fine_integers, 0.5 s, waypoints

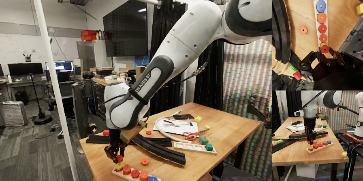R 550 165 71, 0 -1 -100, -20 98 -1, 36. Camera 134 462 512, 68 -68 -25, -71 -70 -2
54981,16523,7103,3137,-31234,91,3648

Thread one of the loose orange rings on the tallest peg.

55251,16617,4817,3118,-31218,65,8
